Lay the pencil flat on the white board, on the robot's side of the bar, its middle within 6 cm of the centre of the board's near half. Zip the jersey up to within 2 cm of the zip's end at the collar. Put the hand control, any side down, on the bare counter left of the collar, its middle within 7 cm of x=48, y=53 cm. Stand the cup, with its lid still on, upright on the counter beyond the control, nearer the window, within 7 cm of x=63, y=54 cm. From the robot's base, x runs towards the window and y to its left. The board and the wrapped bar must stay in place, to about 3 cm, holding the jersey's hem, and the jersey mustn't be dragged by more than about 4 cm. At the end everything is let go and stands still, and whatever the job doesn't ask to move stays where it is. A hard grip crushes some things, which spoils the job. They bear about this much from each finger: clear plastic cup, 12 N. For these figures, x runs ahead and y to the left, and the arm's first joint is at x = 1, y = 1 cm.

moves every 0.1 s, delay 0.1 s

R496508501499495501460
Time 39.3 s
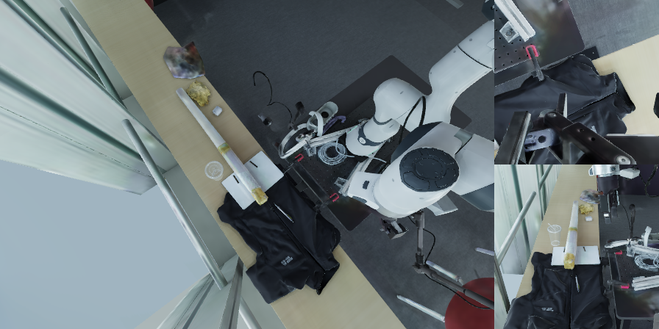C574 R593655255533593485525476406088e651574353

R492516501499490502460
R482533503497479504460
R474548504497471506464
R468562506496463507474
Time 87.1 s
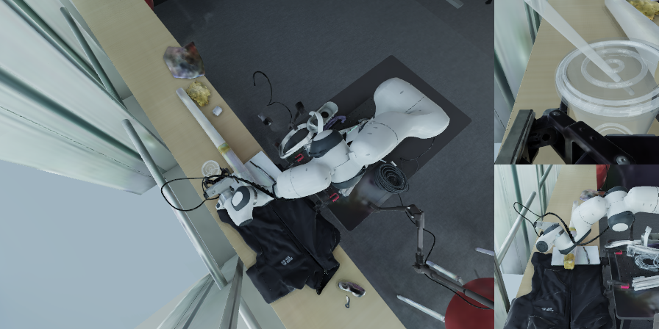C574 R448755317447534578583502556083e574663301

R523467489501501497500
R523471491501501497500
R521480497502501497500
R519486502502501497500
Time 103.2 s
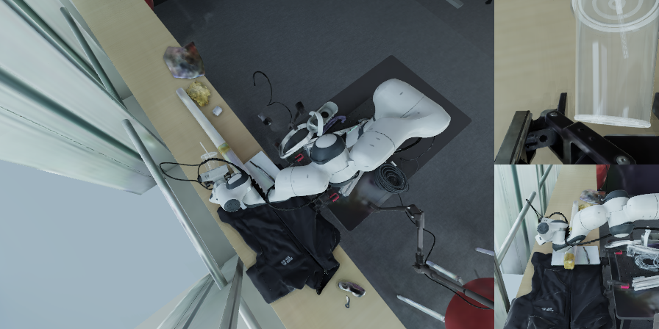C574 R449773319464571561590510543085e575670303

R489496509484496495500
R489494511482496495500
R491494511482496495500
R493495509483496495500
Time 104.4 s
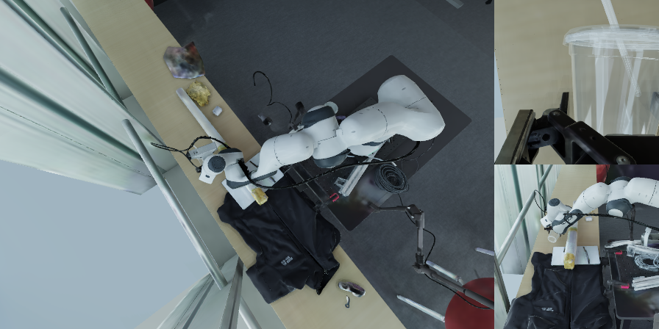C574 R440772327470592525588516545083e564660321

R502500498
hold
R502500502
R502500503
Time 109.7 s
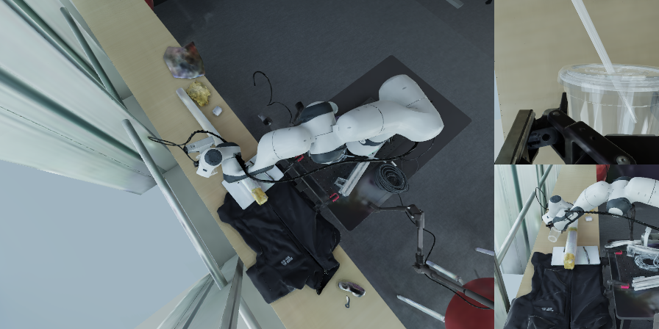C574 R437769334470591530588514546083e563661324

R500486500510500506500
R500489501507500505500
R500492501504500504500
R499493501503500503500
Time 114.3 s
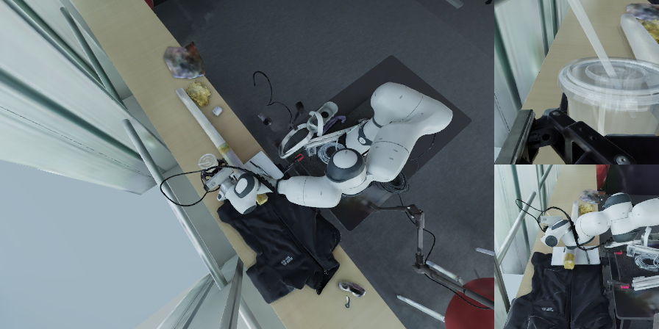C574 R444748325437529572575500566083e585668290

R496501500
R497502501
R497502501
R498502501
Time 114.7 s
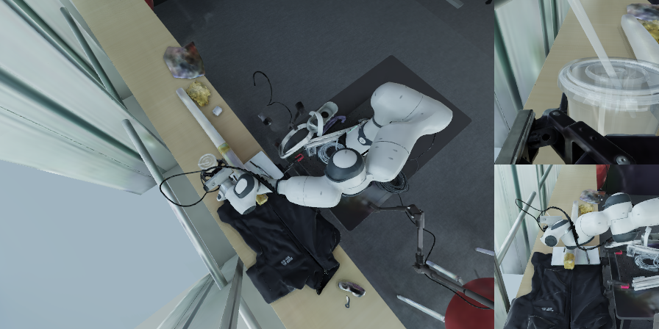C574 R444748325437529572575500566083e585668290

R499502501
R499501500
hold
hold
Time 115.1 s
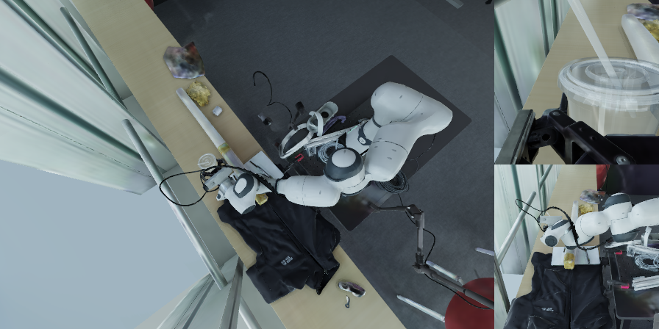C574 R443749325437529572575500566083e584668291

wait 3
Re493487505
Re485476511
Re478466518
R500496500497501499500e474460524
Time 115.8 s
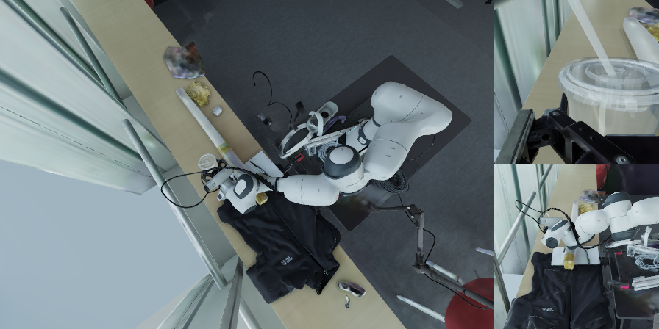C574 R443750325436527572574498567083e582666292

R499493498497501499500e474459528
R500494498e474463532
R502498498
R503503499
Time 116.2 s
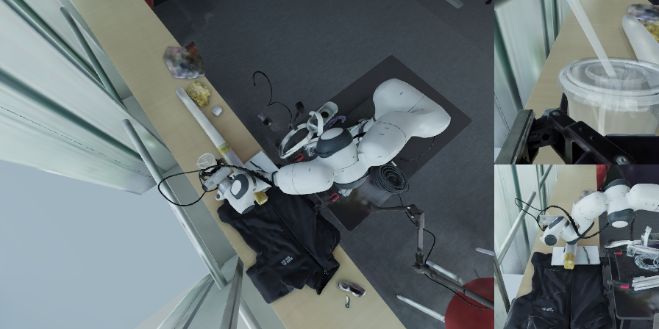C574 R442747325437530572575500566083e575656300

R504506500
R505506500
R504505500
R501502503
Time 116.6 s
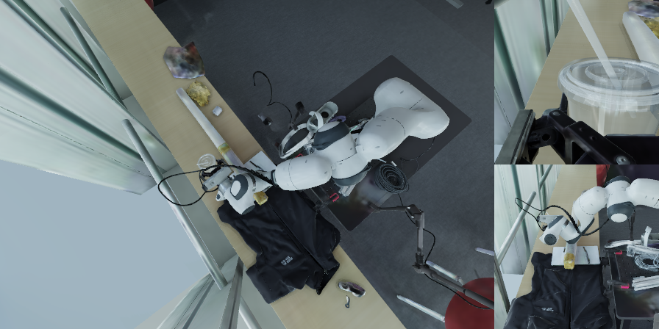C574 R443748324437530572575500566083e573653303

R499500504
R499499503
R498499502
R499499501
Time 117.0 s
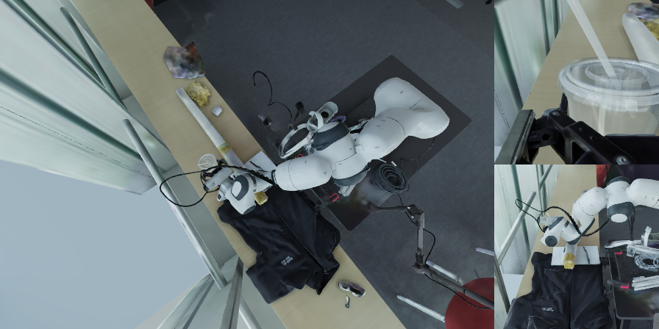C574 R443749325437529572575499566083e573654303

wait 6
R502491497501499501500
R504482495502497502500
R508471493503496504500
R513464491504496504500
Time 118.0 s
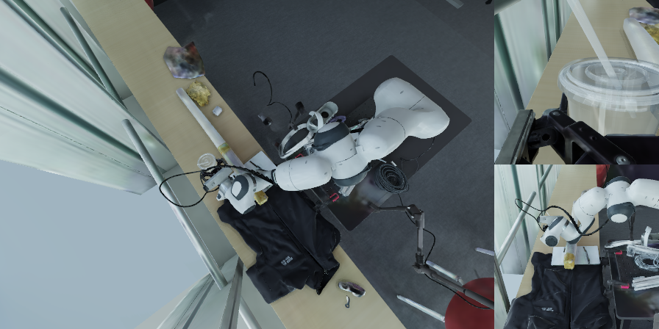C574 R443746325435526571574500567083e574653302

R519460488504495504500
R523457485504495504500
R530460478503492502500
R536464472502490500500
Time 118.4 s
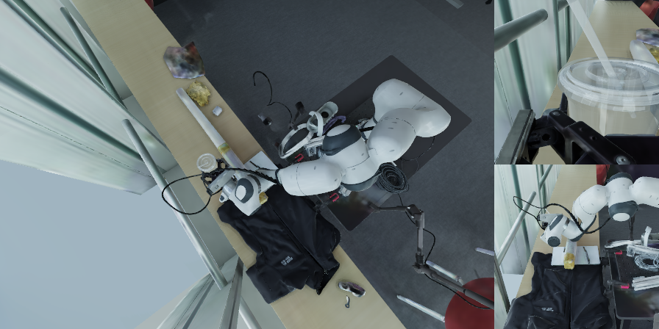C574 R444736321429518568570500572083e578646296

R542472463500487498500
R547479457499486497500
R549483453498485496500
R550485452498485496500
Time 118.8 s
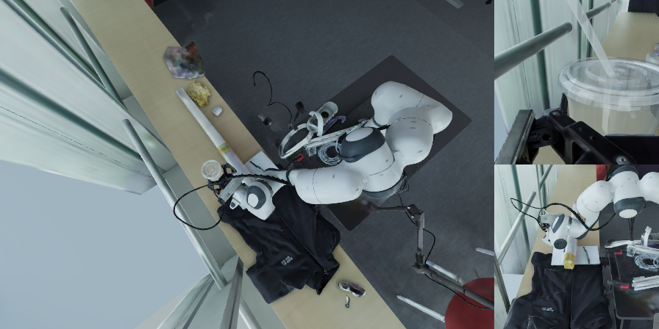C574 R453728308420515558559499581083e587636289

R549485453498485495500
R548485453498485495500
R546486454498485495500
R546486453498485496500
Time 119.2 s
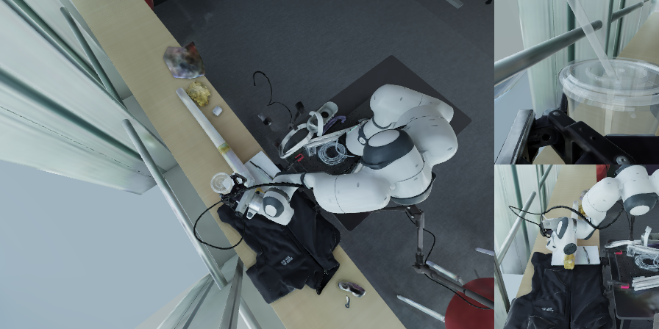C574 R465725291411516543544498590083e598627284

R545487453499485496500
R545488452499485496500
R544490452499485496500
R543491452499485496500
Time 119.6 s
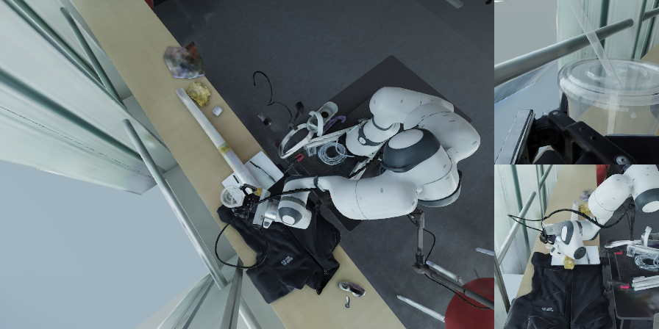C574 R477723275406518528528497596083e608620282

R543492452499484497500
R543494451499484497500
R543496450499484497500
R543497450499485496500
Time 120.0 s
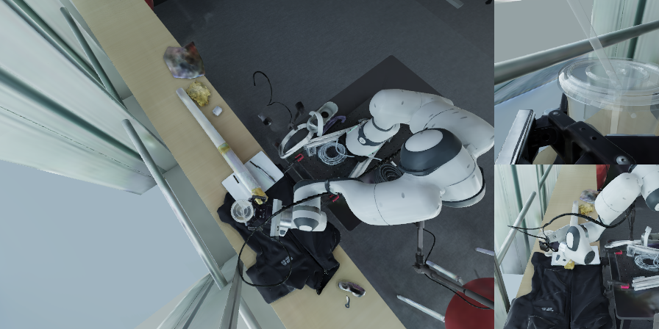C574 R489722259403520511511496599083e616616280

R542498449499485497500
R541499449499485497500
R541499449499485497500
R540500450500484497500
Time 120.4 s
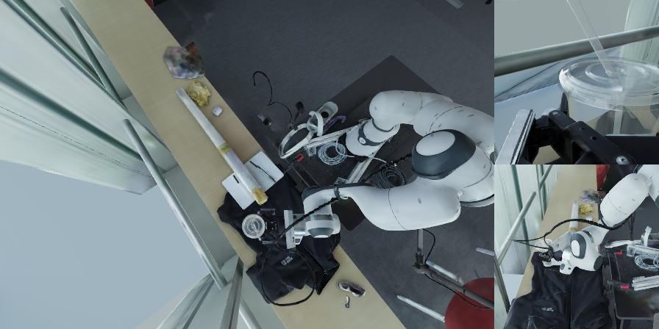C574 R501724243403522495494496600083e622614280

R540500449500484498500
R540500449499484498500
R540500449499485498500
R540499448499485498500
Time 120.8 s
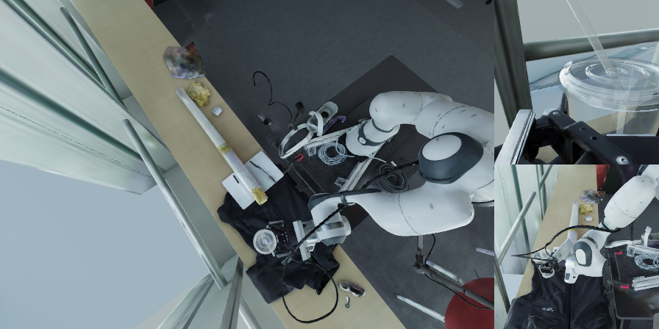C574 R513727227405524478477496597083e626613279

R538498446499484498500
R537498444499484499500
R536499443499484499500
R536500443500484498500
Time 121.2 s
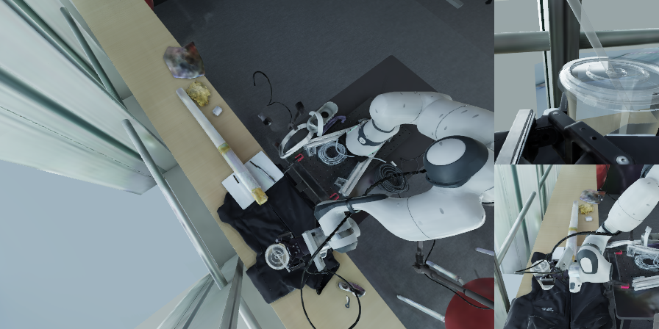C574 R525728212411526463460497592083e630614278

R536502442500484498500
R536503442500484498500
R536505442500484498500
R536508442500484498500
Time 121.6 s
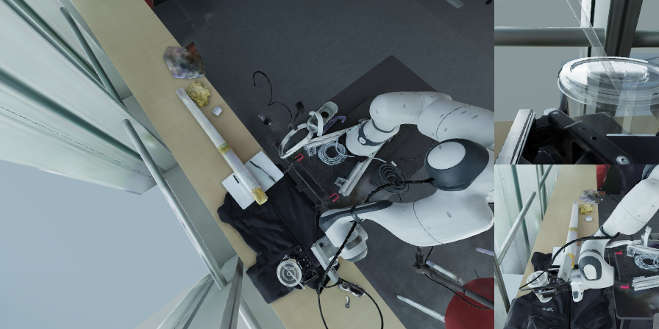C574 R537729196419527448446497584083e631614277

R536510441500484498500
R535511441500484498500
R535511440500484499500
R535511440500484499500
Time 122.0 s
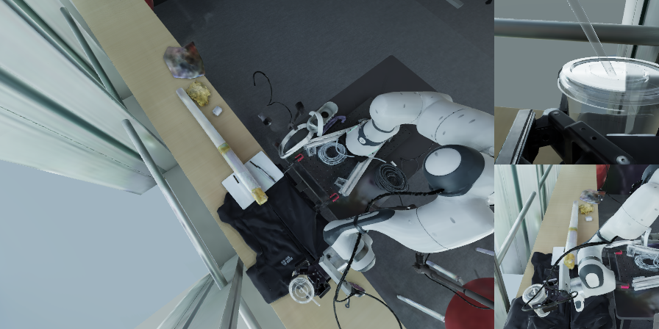C574 R549730180429528435432498573083e632617276

R534512440501484498500
R534513441501484498500
R530516445501486498500
R527520450500488498500
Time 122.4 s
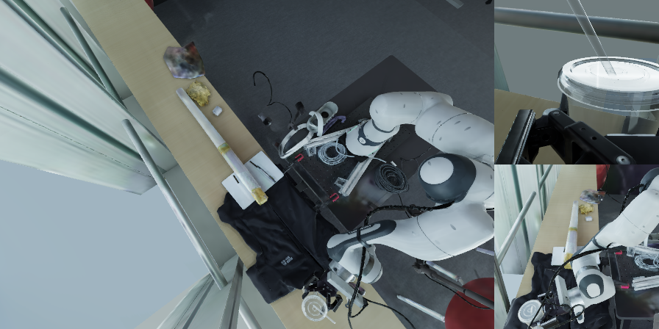C574 R563733162443529423419499559083e633623273

R523525456500493498500
R521528461500496499500e502542486
R520530465e504544487
R519531468
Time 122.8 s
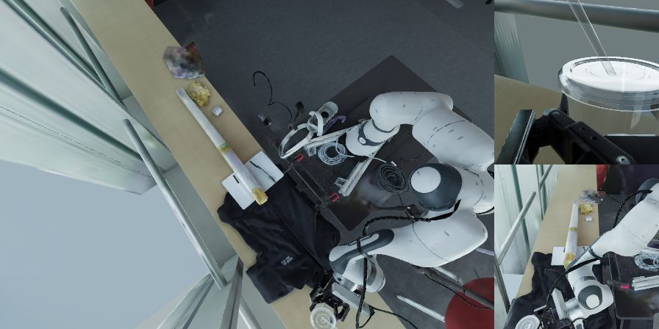C574 R571739152449529419416500554083e634632270

R520530469
R520530470
R515527475
R510525481
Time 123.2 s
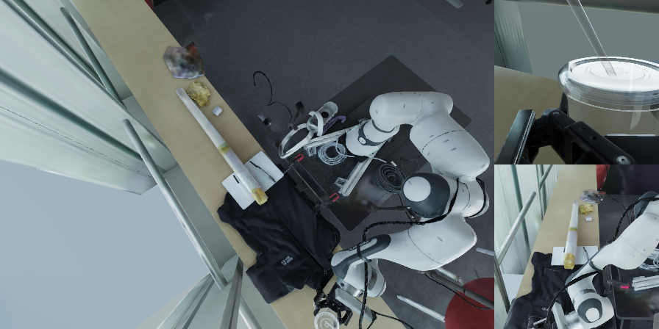C574 R577746146449529419415501553083e635640267

R504521487
R501518491
R499512493
R497507494
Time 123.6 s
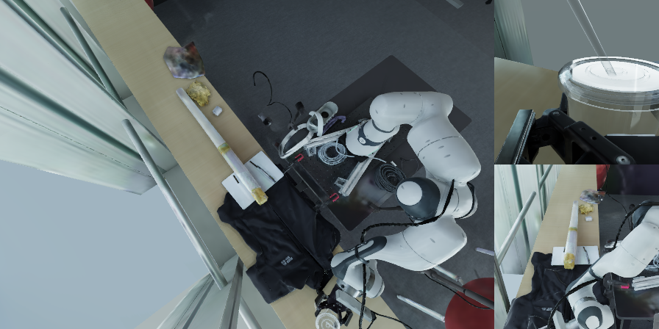C574 R579752143450528418415501553083e635647266

R496504494
R496502495
R496502496
R496502497
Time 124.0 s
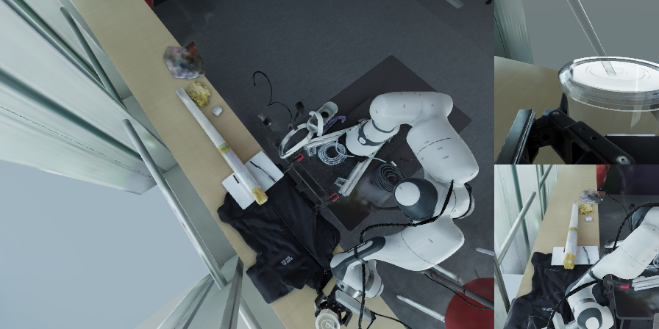C574 R579753143450528418415501553083e635649266

R497502497
R498502498
R500502499
hold
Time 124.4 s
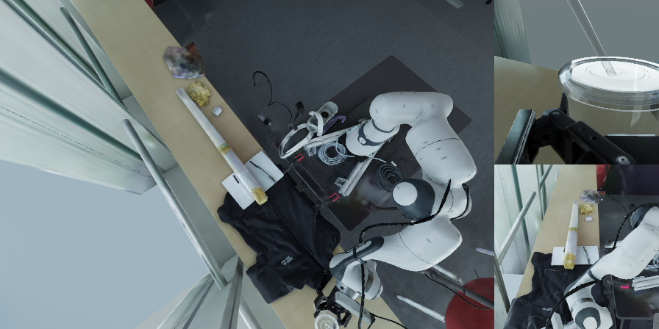C574 R578753142449529419416499553083e634650266

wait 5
R501500503
R503502506
R505502509
R506503512
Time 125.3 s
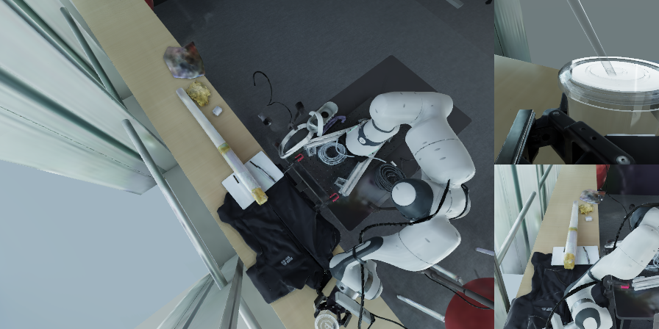C574 R579754142449529419415500553083e634650266

R508502514
R509501516
R510498516
R511495516
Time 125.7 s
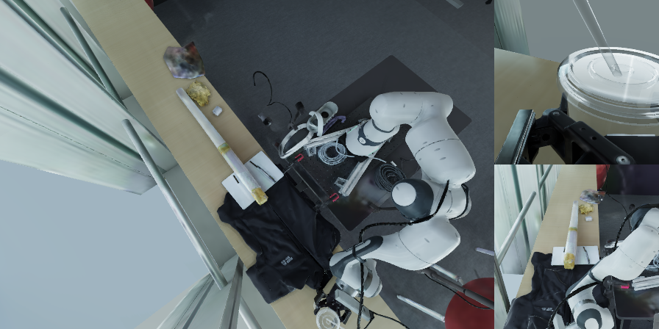C574 R580757144449531420416499554083e634650266

R509492514
R507490511
R505489509
R504489508
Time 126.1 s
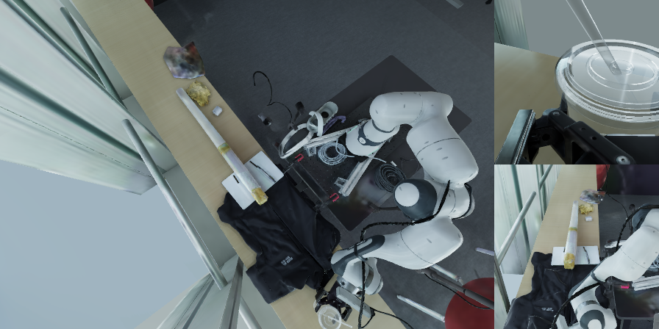C574 R581757146449531420416498553083e636649266

R503490508
R504491508
R504494508
R503499509
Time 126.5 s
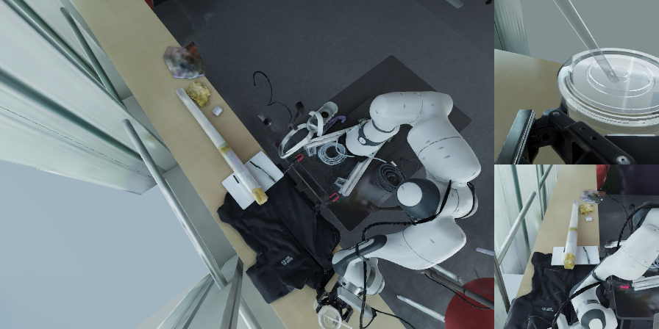C574 R582755145448529419416500554083e636647266

R500503509
R497504507
R497503504
R498502500
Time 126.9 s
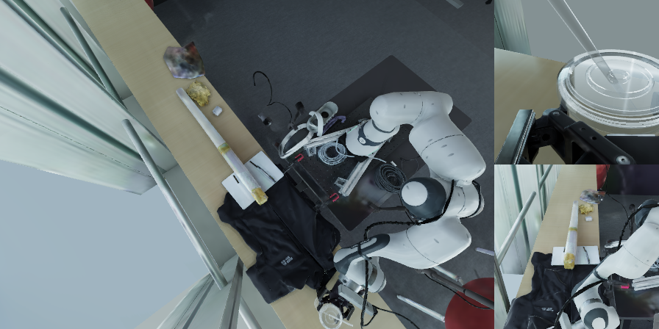C574 R582755148449529419416500554083e638645266

R500501498
R501501497
R501501497
R500501498
R500501498
R499501498
R499501498
R500501498
R500501498
R500501498500500500505
R500501498500500500505
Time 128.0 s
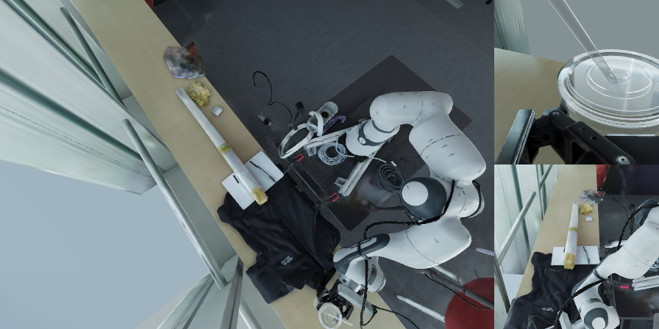C574 R582755148449529419416500554084e638645266

R500502499
R500502499
R500503500
R500503500
R499503500
R499502500
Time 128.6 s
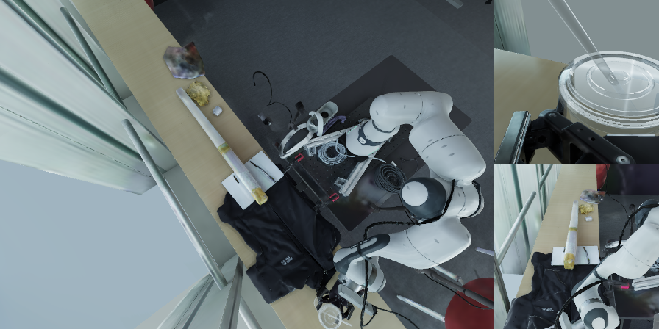C574 R582754148449529419416500553088e638645266

hold
hold
R504499507
R508498515
R514496524
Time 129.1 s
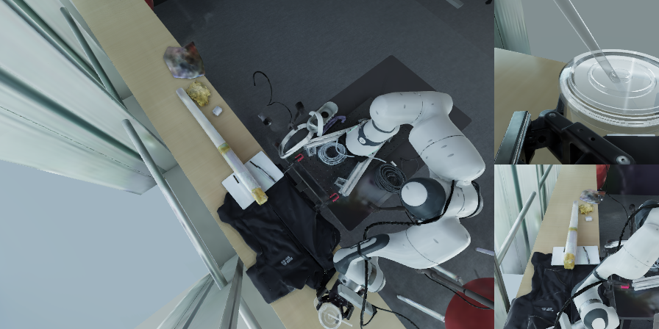C574 R582755148449529419415500553088e638645266

R519493533
R523486539
R525480543
R527469547504500496500
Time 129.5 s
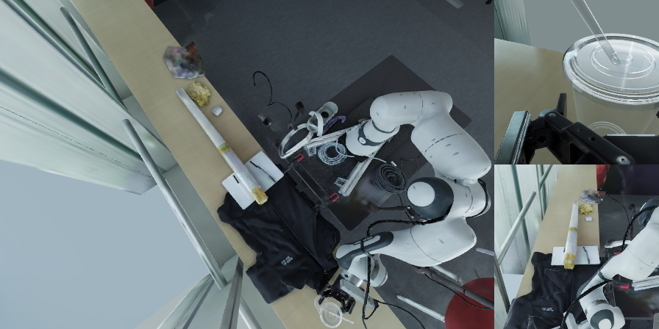C574 R587757153449530419415499553088e641642267

R528460551509499493500
R529448553515497490500
R529440555519496488500
R529435556521496487500
